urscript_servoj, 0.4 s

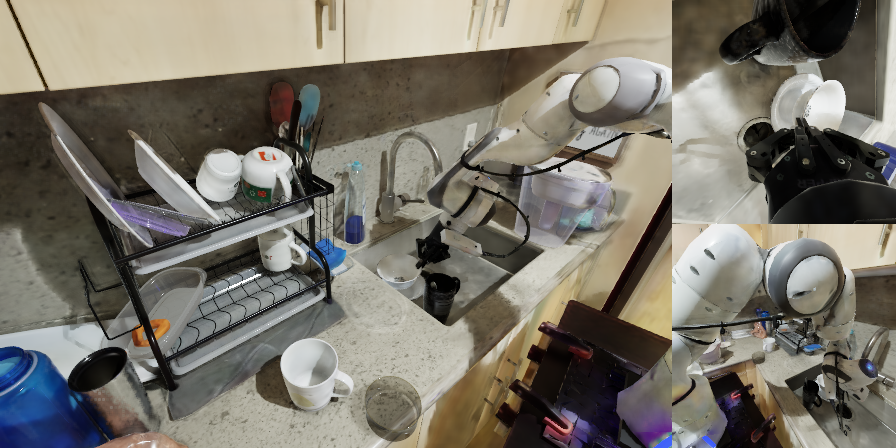R joints -40 46 16 -111 43 158 -25, 583 -217 114, 33 32 -89, 63 62 46, 5. Camera 223 600 790, 57 -64 -52, -75 -66 -2
servoj([-0.7027, 0.8049, 0.2744, -1.9336, 0.7560, 2.7566, -0.4438])
rq_move(241)

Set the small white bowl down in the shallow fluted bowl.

servoj([-0.7998, 0.9411, 0.3523, -1.8484, 0.8247, 2.7533, -0.5993])
rq_move(254)
